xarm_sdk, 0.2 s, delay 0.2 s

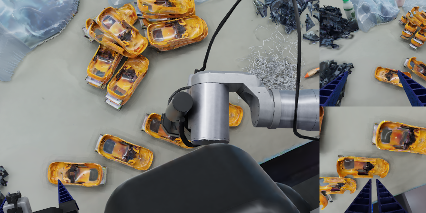R 230 -115 70, 7 8 -99, -54 -83 -11, 12. L 241 225 154, 80 -12 -59, -16 -99 -2, 103. Camera 127 -7 1180, 16 -7 -98, -41 -91 0
right.set_servo_cartesian([230.0, -115.1, 69.6, -173.7, -0.8, -33.2])
right.set_gripper_position(98)
left.set_servo_cartesian([241.1, 224.5, 153.8, -178.3, -54.0, -10.5])
left.set_gripper_position(850)

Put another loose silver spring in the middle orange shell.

right.set_servo_cartesian([236.0, -232.1, 68.0, -177.0, -0.8, -21.7])
right.set_gripper_position(146)
